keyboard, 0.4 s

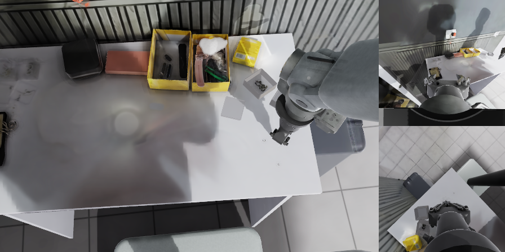R 213 887 310, 1 100 1, -60 1 -80, 3. L -459 715 143, 25 58 77, 96 -2 -29, 89. Camera 915, 0 93 37, 100 0 0

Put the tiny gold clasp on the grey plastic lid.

R> a15 w15 x3
